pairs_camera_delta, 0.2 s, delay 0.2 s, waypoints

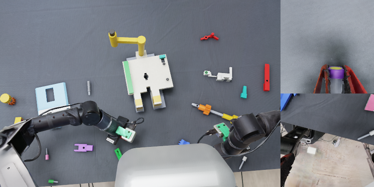R 297 218 853, 1 52 85, 95 -28 16, 99. L -51 175 998, 53 48 70, -46 85 -23, 20. Camera 1035, 0 -26 -97

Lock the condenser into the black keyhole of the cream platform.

L: position x=-2 y=-7 z=-17 rotation rx=-0.3 ry=+0.0 rz=+0.2 grip=-20
